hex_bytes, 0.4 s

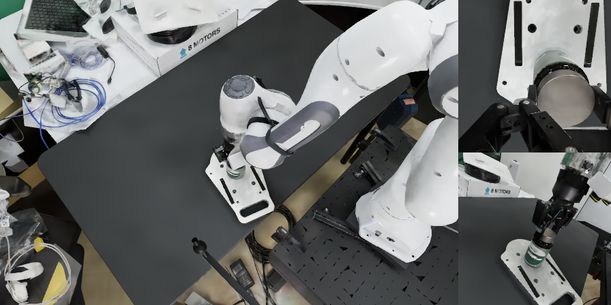R 20 909 454, 1 100 -1, -90 0 -43, 55. Camera 1034, 0 89 46, 100 0 0

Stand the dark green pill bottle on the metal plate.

8018057FD80580681E190
